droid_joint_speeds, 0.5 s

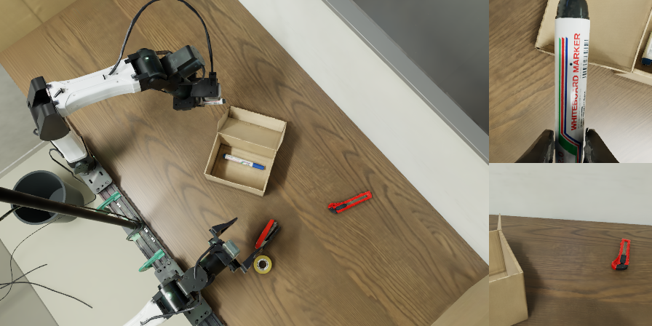R joints -1 1 0 -4 -3 -5, 247 -250 185, 99 4 -11, 4 -100 7, 97. L joints -15 99 90 -59 10 25, 387 126 201, 31 -25 -92, -65 -76 -1, 15. Camera 215 -277 1225, 15 17 -97, 77 -64 0

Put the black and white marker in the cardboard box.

[0.00, 0.00, 0.00, 0.00, 0.00, 0.00, 0.00, -0.25, 0.13, 0.15, -0.01, 0.00, -0.12, 0.91]
